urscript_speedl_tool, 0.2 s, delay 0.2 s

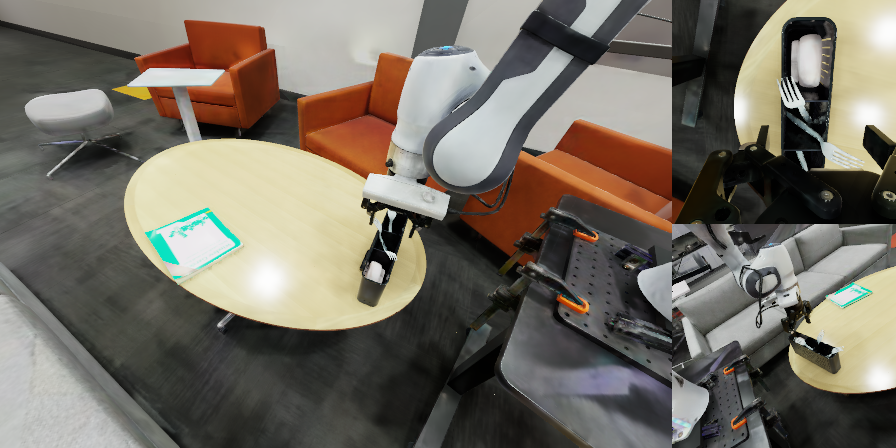R 146 403 396, 0 100 0, -92 -1 39, 88. Camera 585, 3 70 71, 100 -5 0

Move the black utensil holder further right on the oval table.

speedl(in_tool([-0.020, -0.002, 0.090, 0.01, 0.00, -0.02]), a=5)
rq_move(1)
